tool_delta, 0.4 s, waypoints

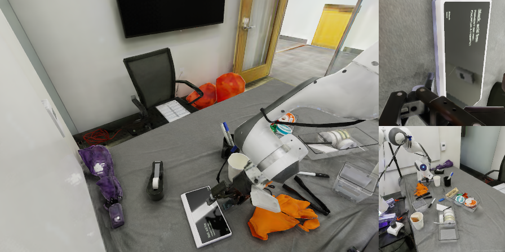R 74 617 334, -68 72 -17, -70 -70 -17, 87. Camera 660, -2 61 79, 100 3 0

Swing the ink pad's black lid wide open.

R499493513499499501500
